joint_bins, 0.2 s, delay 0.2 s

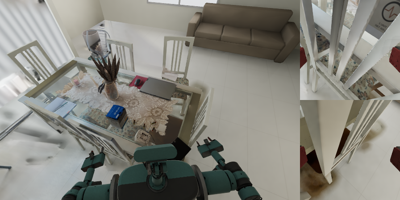R joints 83 -62 55 141 -27 -70 -150, 314 -409 100, 81 1 -58, 17 -96 22, 86. L joints -50 -100 115 -156 28 38 -20, 336 417 95, 93 0 -36, 12 -94 31, 86. Camera -90 20 1130, 65 -4 -76, -10 -99 -3

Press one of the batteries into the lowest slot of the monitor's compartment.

98 93 129 125 95 160 162 255 128 128 128 128 128 128 128 255
